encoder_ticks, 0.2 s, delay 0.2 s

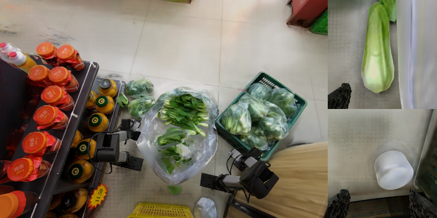R joints -37 95 26 -9 11 -94, 164 -470 58, 3 -28 -96, 82 -54 18, 61. L joints 13 89 16 -2 10 24, 209 315 53, 29 -12 -95, -24 -97 5, 65. Camera 19 46 1213, 34 8 -94, 22 -98 -1
1626,3130,2341,1946,2177,975,61,2192,3060,2233,2025,2157,2326,65

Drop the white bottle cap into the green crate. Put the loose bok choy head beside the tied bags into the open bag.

1611,3232,2344,2082,2163,957,60,2163,3195,2227,2223,2133,2287,64
